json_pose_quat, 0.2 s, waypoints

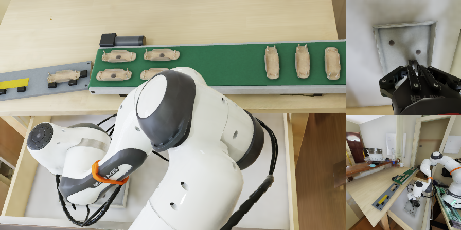R 406 161 -192, 0 1 -100, -94 34 0, 14. Camera -48 -193 848, 52 6 -85, -17 -97 -17
{"arm": {"position": [0.406, 0.161, -0.192], "rotation": [0.002, -0.573, 0.820, 0.002], "gripper": 0.014}}

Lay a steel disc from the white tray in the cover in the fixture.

{"arm": {"position": [0.405, 0.158, -0.170], "gripper": 0.005}}
